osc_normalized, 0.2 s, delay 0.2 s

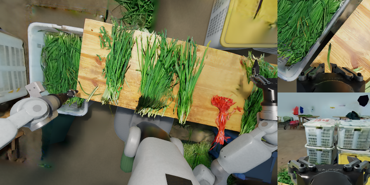R 541 -318 206, 92 28 -26, 29 -96 2, 101. L 126 484 58, 4 2 -100, 69 -73 1, 16. Camera 345 174 723, -18 -4 -98, 29 -96 -1

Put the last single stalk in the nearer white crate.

[0.000, 0.000, 0.000, 0.000, 0.000, 0.000, -1.00, 0.004, -0.001, -0.078, 0.004, -0.001, 0.001, 0.67]
